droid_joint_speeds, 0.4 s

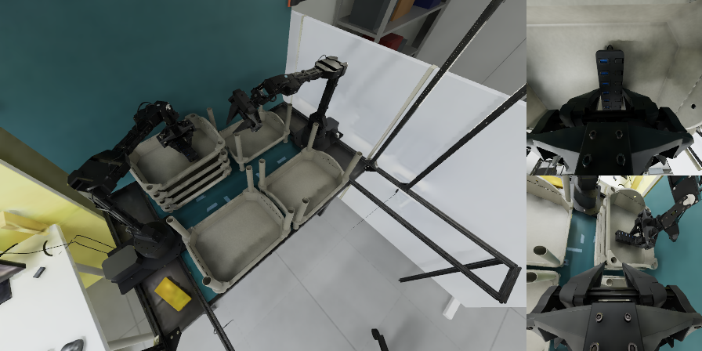R joints -3 -6 0 -19 52 -11, 75 0 344, 30 69 -66, 89 5 46, 36. L joints 39 3 2 -1 85 -54, 232 171 212, 0 -3 -100, 4 -100 3, 46. Camera -451 275 867, 43 -36 -83, -63 -77 0

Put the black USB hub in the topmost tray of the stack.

[0.00, 0.00, 0.00, 0.00, 0.00, 0.00, 0.51, 0.00, 0.01, 0.08, 0.00, -0.09, 0.00, 1.00]
